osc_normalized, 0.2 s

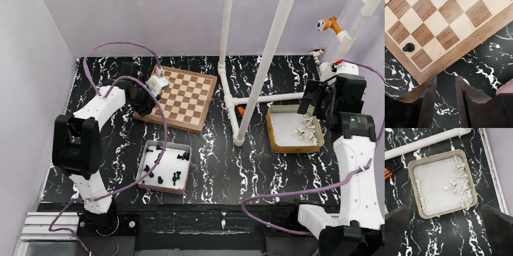R 294 -356 276, 78 -20 -59, -23 -97 3, 92. L 406 198 102, 41 -38 -83, -80 -59 -12, 24. Camera -188 22 969, 51 1 -86, 1 -100 -1

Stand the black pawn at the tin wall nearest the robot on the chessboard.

[0.000, 0.000, 0.000, 0.000, 0.000, 0.000, -0.99, -0.129, -0.035, -0.004, 0.124, 0.035, -0.178, 0.47]
